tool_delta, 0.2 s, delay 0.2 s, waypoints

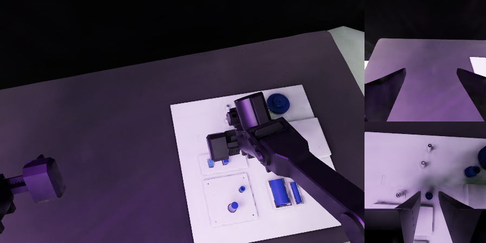R 139 713 274, -10 89 45, 98 0 22, 29. L -286 487 137, -14 68 72, 98 -3 21, 86. Camera 754, -1 91 41, 100 1 0

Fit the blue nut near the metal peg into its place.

R491499516500500499501 L500500500500500500500
